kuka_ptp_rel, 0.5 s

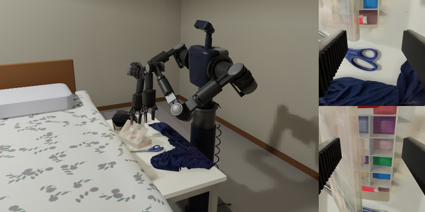R joints -28 89 32 -81 48 104 129, 483 -51 108, 17 9 -98, -90 -39 -19, 59. L joints -138 -105 150 -94 -42 125 -15, 423 61 166, 0 0 -100, -92 -40 0, 53. Camera 948 1676 879, -32 -88 -34, -94 34 0

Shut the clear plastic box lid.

R: PTP_REL {A1 -2.08, A2 -0.43, A3 -0.96, A4 0.06, A5 0.38, A6 0.25, A7 0.26}
R: GRIP(60.6)
L: GRIP(53.7)
